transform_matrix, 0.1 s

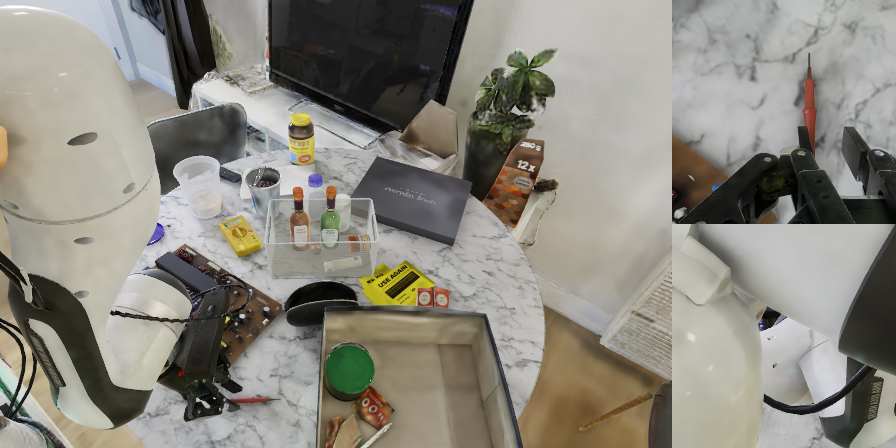R 283 -154 36, 30 -42 -86, -78 -62 3, 30. Camera 133 -471 745, 60 42 -68, 59 -80 3
matrix: 0.547 -0.784 0.295 0.283 -0.662 -0.620 -0.420 -0.154 0.512 0.034 -0.858 0.036; gripper: 0.030

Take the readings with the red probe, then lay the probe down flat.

matrix: 0.462 -0.791 0.401 0.285 -0.593 -0.612 -0.524 -0.147 0.660 0.004 -0.751 0.048
